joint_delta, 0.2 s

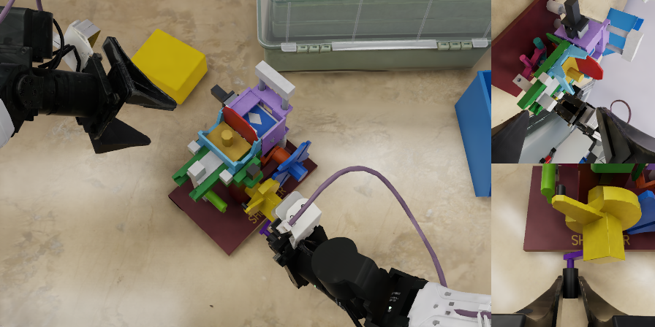R joints 58 80 15 38 13 6, 194 -37 51, 62 63 -46, 71 -70 -1, 16. L joints -6 92 73 -42 44 -45, 332 139 198, 27 -72 -65, 33 -56 76, 76. Camera 1 1 849, 38 1 -93, 0 -100 -1

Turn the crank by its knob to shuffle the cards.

R512479511474504510484 L500500500500500500501
